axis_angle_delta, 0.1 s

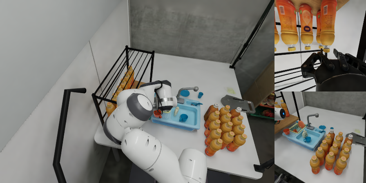R 427 343 304, -17 97 -15, -99 -17 -1, 52. Camera -149 173 1152, 65 9 -76, 13 -99 0

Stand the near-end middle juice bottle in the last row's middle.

position: -0.2 2.1 0.2; rotation: 0.01 0.48 -0.88 2.1; gripper: 5.2
